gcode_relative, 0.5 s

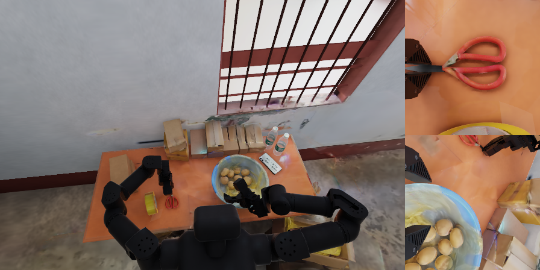R 310 -126 197, 52 37 -77, 58 -82 0, 68. L 421 236 16, 0 0 -100, -9 100 0, 11. Camera -80 41 1336, 56 -3 -83, -7 -100 -1

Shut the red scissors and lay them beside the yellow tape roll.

T1 G91 G1 X0.0 Y0.0 Z0.0 A0.0 B0.0 C0.0 S68.7
T2 G91 G1 X0.1 Y0.5 Z0.0 A0.0 B0.0 C0.0 S26.5
